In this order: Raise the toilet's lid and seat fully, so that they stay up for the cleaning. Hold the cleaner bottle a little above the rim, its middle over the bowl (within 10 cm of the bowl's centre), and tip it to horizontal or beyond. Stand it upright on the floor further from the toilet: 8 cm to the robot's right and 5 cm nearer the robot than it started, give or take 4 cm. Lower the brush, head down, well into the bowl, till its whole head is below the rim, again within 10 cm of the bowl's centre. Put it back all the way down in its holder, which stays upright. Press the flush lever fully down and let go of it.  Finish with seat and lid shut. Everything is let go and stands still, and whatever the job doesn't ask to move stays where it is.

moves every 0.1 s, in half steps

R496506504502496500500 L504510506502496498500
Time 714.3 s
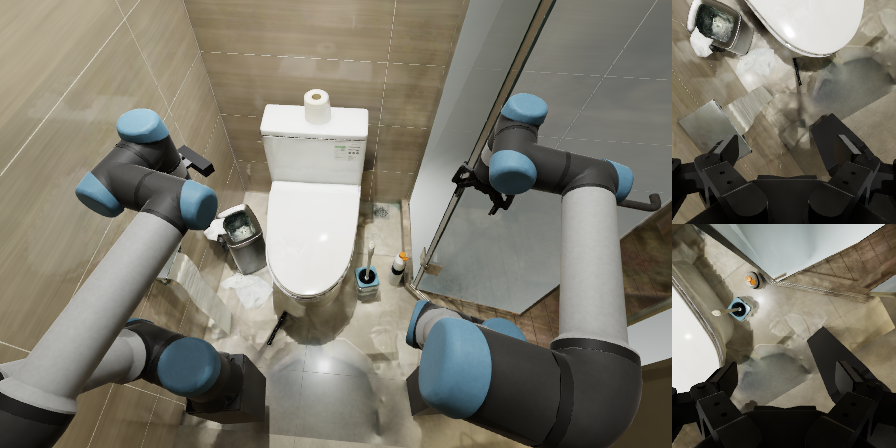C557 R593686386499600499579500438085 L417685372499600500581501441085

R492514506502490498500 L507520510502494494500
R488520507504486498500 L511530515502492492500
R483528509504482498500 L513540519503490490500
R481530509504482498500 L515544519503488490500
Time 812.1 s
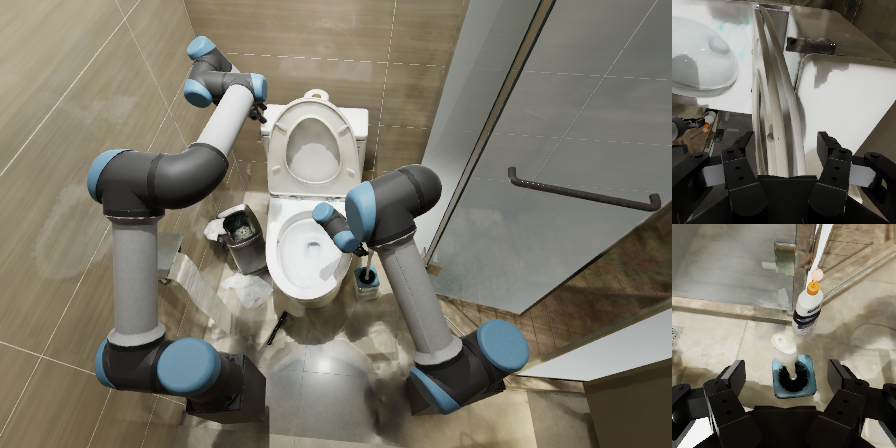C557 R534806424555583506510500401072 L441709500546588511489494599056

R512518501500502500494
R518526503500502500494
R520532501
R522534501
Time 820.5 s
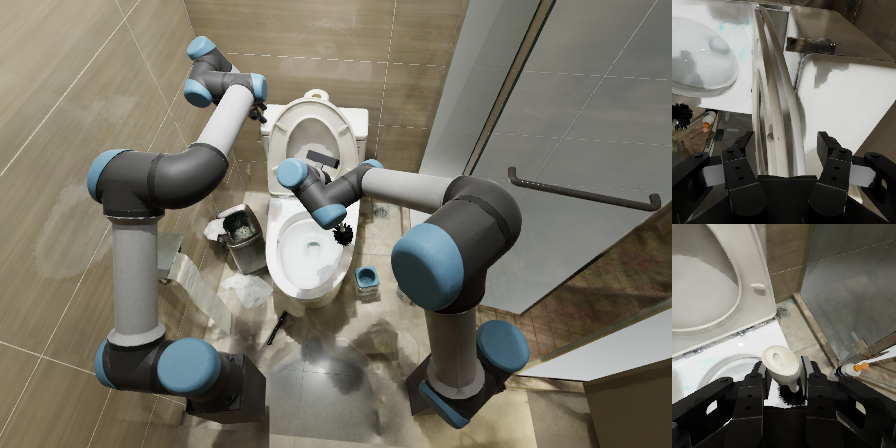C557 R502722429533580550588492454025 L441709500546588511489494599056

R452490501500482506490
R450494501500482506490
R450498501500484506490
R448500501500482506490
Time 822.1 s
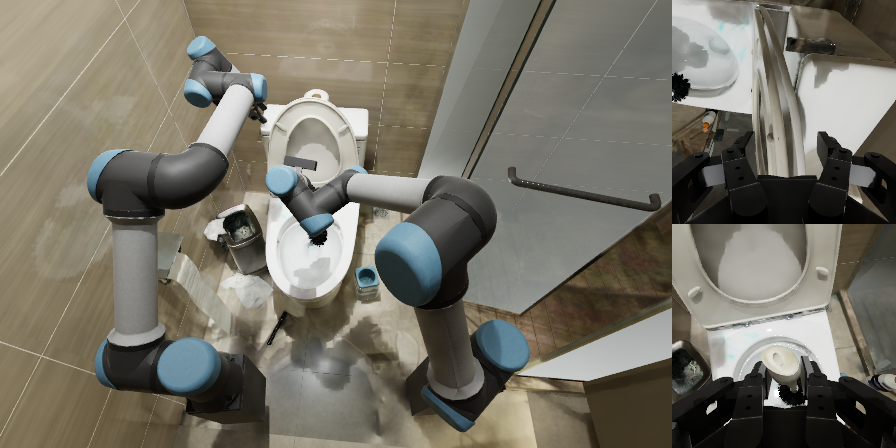C557 R482728430514582555597498477025 L441709500546588511489494599056

R464538500498488504490
R470542500500490504490
R476544501500492502490
R480546501
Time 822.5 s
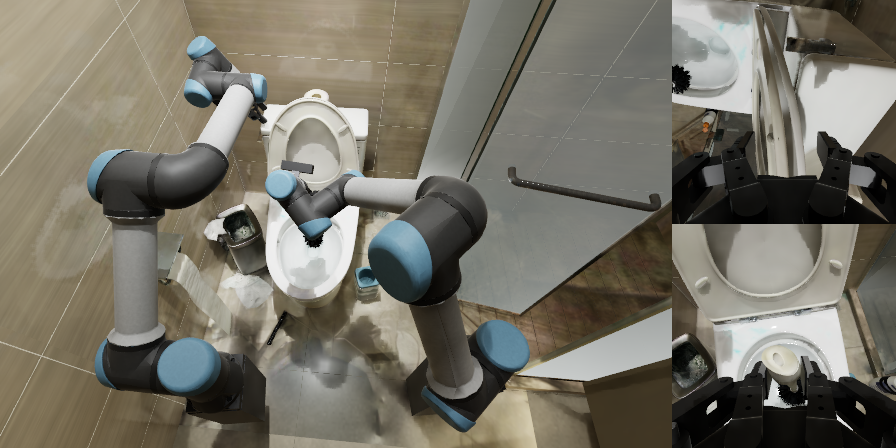C557 R478733430511582555598499481025 L441709500546588511489494599056

R486548499
R488550497
R490552497
R490552495498498502490
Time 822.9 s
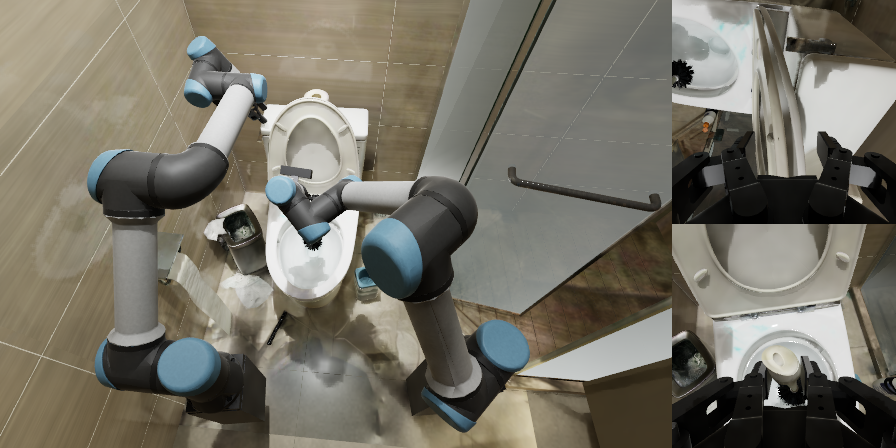C557 R477738430511582556598499482025 L441709500546588511489494599056

R490552495
R492542496
R492542496
R494542496
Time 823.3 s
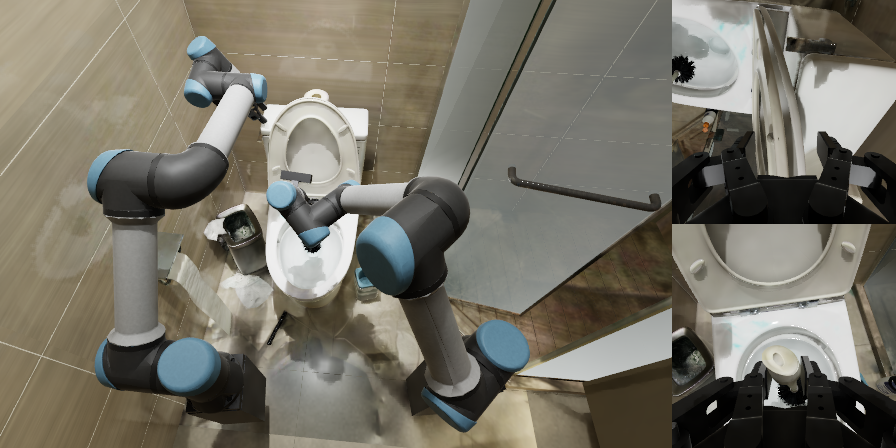C557 R477744430510583555598500482025 L441709500546588511489494599056

R496546496
R496550496
R496552496
R496552496
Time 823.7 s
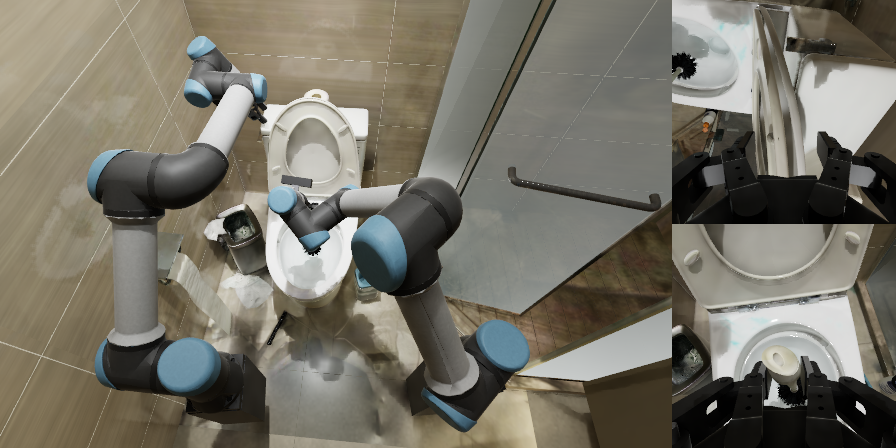C557 R476749430510583555598500482025 L441709500546588511489494599056

R496552496
R498552496
R498542496
R498542496
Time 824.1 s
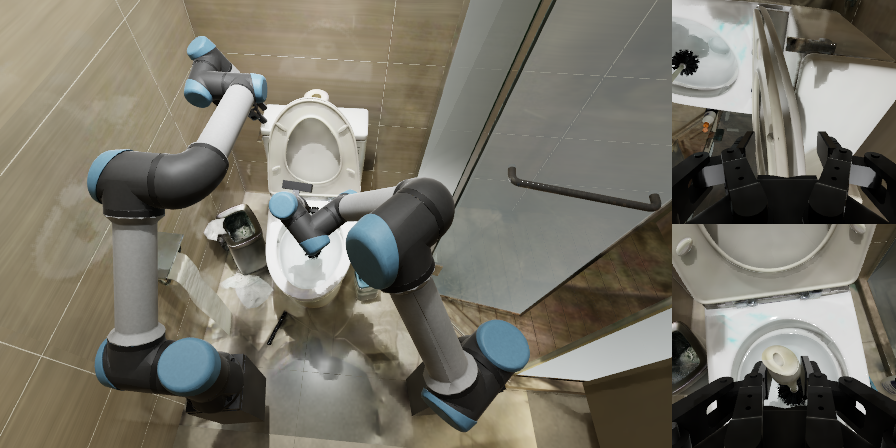C557 R476755430510583555598500482025 L441709500546588511489494599056

R498538496
R498538498
R498536498
R496534498
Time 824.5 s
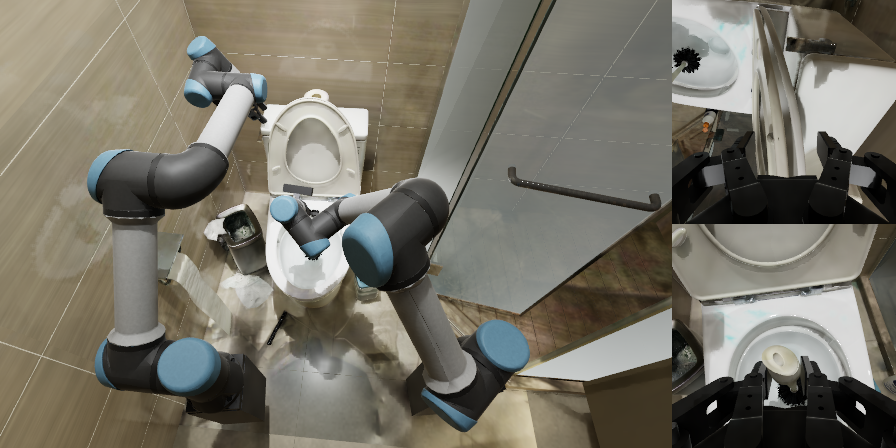C557 R476759430510583555598500482025 L441709500546588511489494599056

R498532498
R498530496
R498526498
R498524498
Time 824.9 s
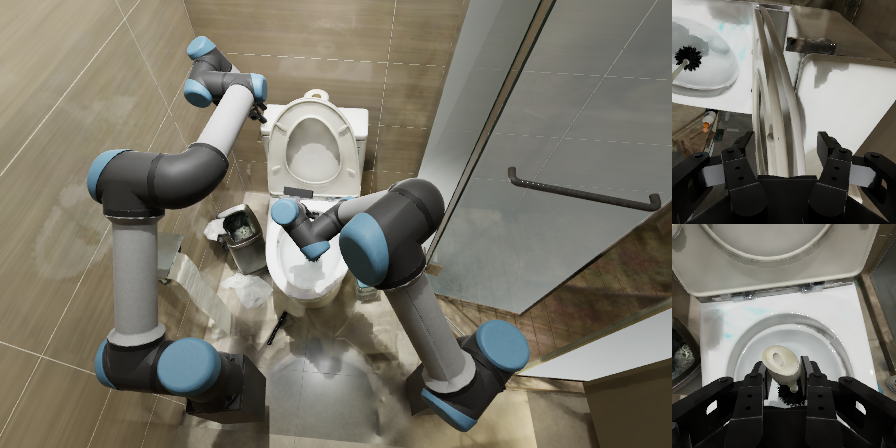C557 R476762430510583555598500482025 L441709500546588511489494599056

R498522498
R498520498
R498518498
R496516498
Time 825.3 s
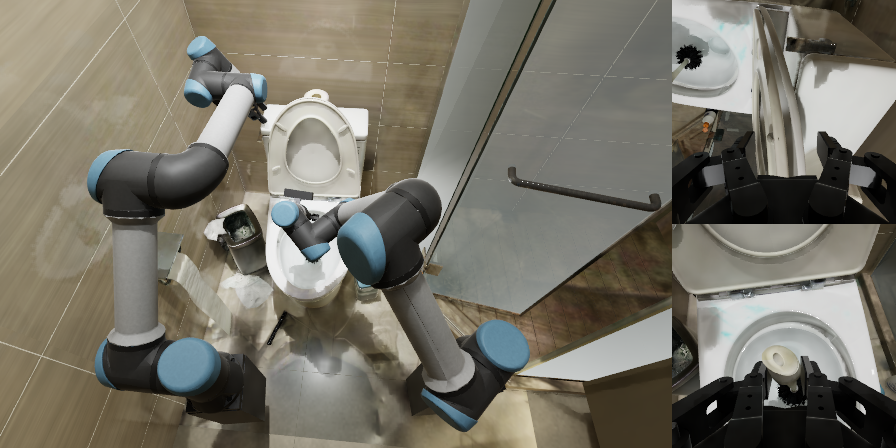C557 R476764430510583555598500482025 L441709500546588511489494599056

R496516498
R496514498
R496512498
R496510498
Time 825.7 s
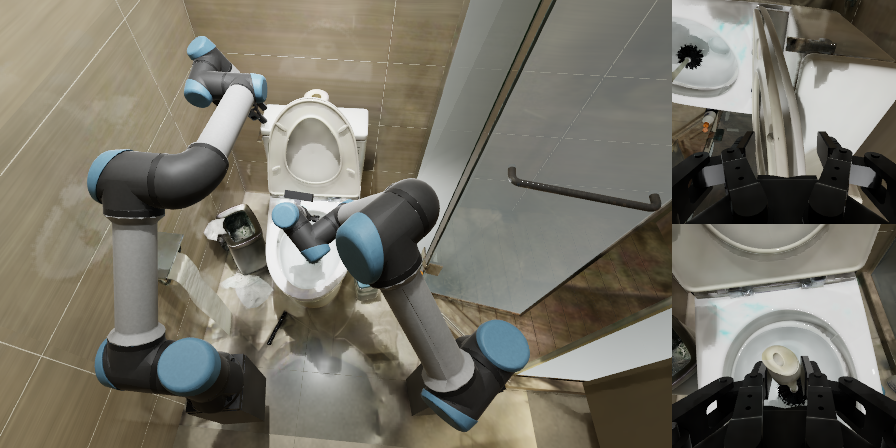C557 R477766430510583555598500482025 L441709500546588511489494599056

R496510498
R496510498
R496510498
R496510498
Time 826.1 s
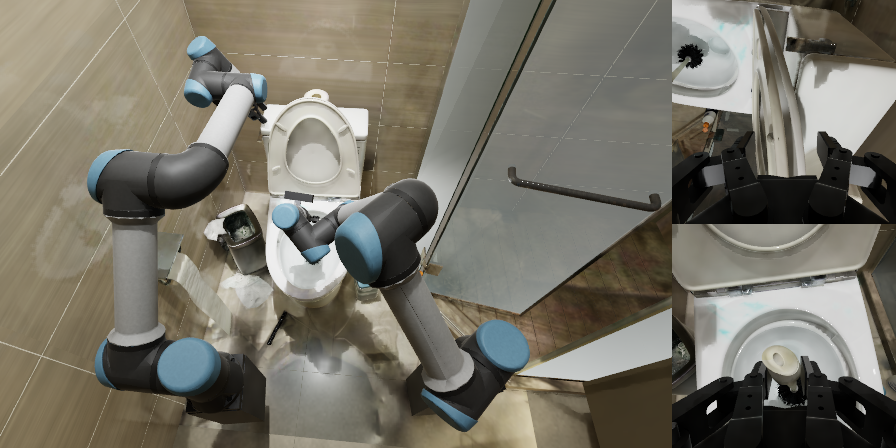C557 R477767430510583555598500482025 L441709500546588511489494599056

R496508498
R496508498
R496508498
R496508498
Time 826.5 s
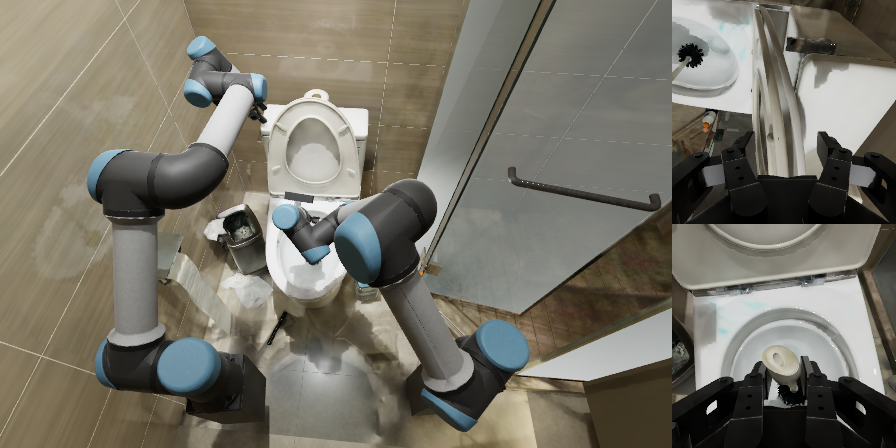C557 R477768430510583555598500482025 L441709500546588511489494599056

R496508498
R496506498
R496504498
R496502498
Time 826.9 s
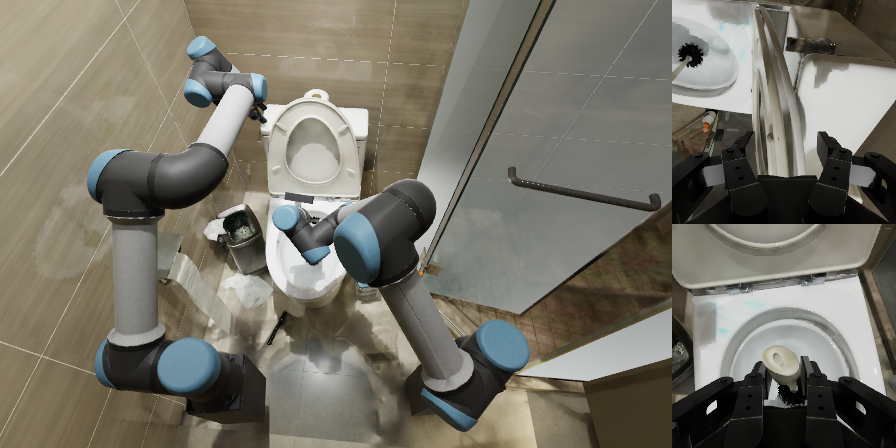C557 R476769430510583555598500483025 L441709500546588511489494599056

R496502498
R496502498
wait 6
R500486502
R500474502
R500462502
R500452502
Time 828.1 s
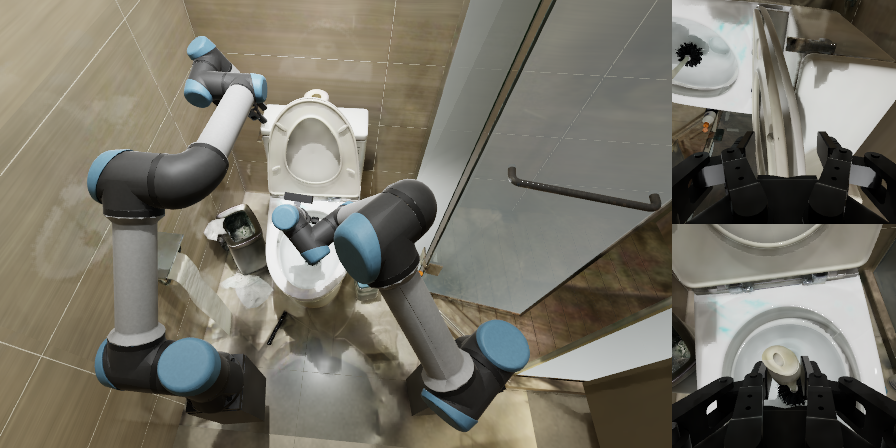C557 R476767430510583555599500483025 L441709500546588511489494599056

R500446502
R500444502
R500442502
R502444502
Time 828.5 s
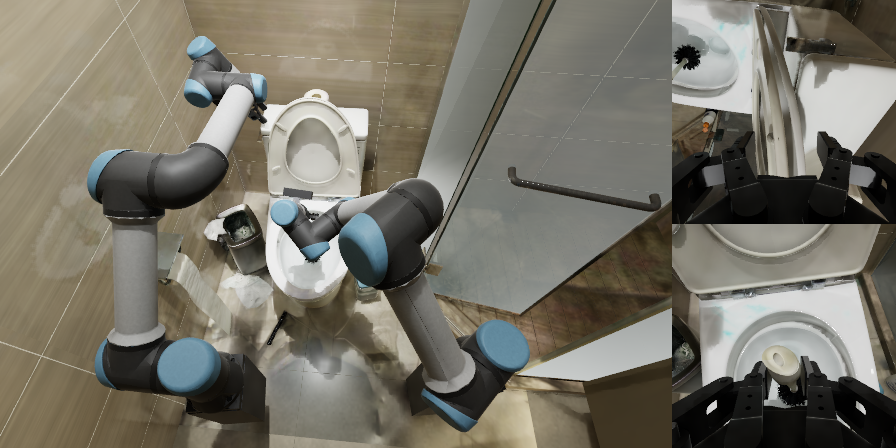C557 R476762430510583555599500483025 L441709500546588511489494599056

R502444502
R502444502
R500442502
R500442502
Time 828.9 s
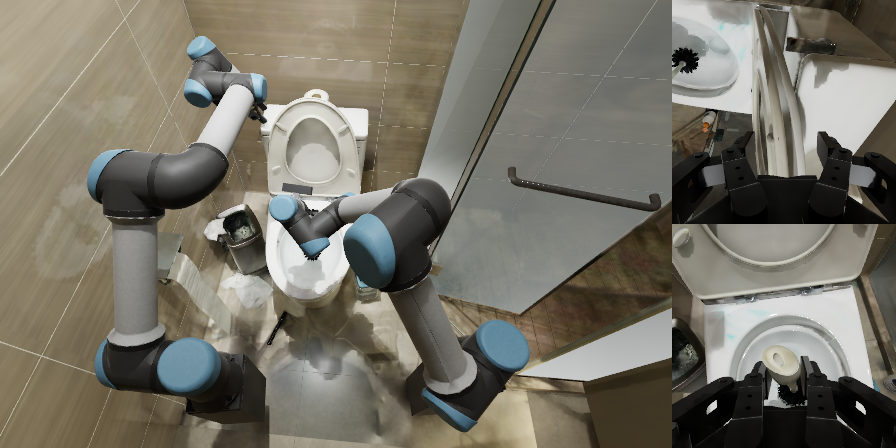C557 R476756430510583555599500483025 L441709500546588511489494599056

R500440502
R500440502
R502440502
R502442502
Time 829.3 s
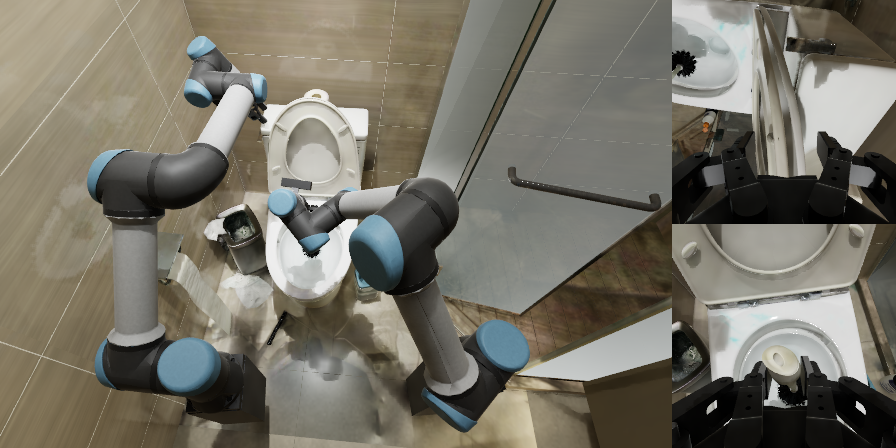C557 R476750430510583555599500483025 L441709500546588511489494599056

R502442502
R502442502
R504442502
R504442500
